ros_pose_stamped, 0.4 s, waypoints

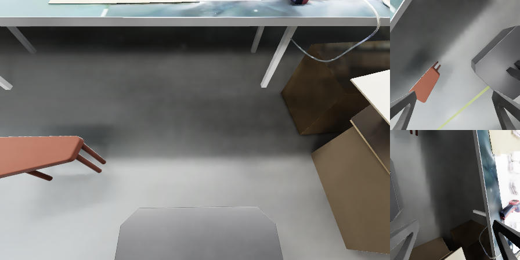R 492 -184 219, 46 34 -82, 89 -18 42, 99. L 542 278 187, 12 -12 -98, -72 -70 0, 99. Base. Camera 219 23 279, 50 -2 -86, -1 -100 1
right_pose: {position: {x: 0.4924, y: -0.1844, z: 0.2188}, orientation: {x: 0.708, y: 0.640, z: 0.298, w: 0.029}}
right_gripper: {position: 0.0993}
left_pose: {position: {x: 0.5425, y: 0.2782, z: 0.1870}, orientation: {x: 0.918, y: -0.388, z: 0.080, w: 0.034}}
left_gripper: {position: 0.0992}
base: {forward: 0.0000, left: 0.0000, turn_left: 0.000}

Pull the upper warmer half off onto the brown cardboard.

right_pose: {position: {x: 0.4923, y: -0.1841, z: 0.2189}, orientation: {x: 0.707, y: 0.640, z: 0.298, w: 0.029}}
right_gripper: {position: 0.0990}
left_pose: {position: {x: 0.5424, y: 0.2781, z: 0.1870}, orientation: {x: 0.917, y: -0.389, z: 0.081, w: 0.034}}
base: {forward: 0.0196, left: -0.0006, turn_left: 0.000}
